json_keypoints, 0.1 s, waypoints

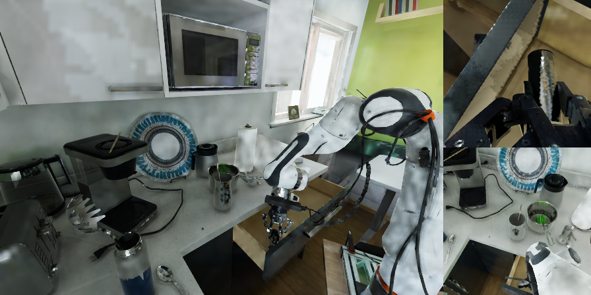R 366 -112 -88, -3 52 -86, 100 5 0, 32. Camera 321 528 565, 41 -84 -36, -90 -44 1
{"arm": {"points": [369.8, -174.0, 14.5, 340.5, -113.3, -88.2, 392.4, -110.9, -88.5]}}

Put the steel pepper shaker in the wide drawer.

{"arm": {"points": [377.9, -176.7, -9.0, 365.1, -117.1, -112.9, 385.1, -116.2, -112.9]}}
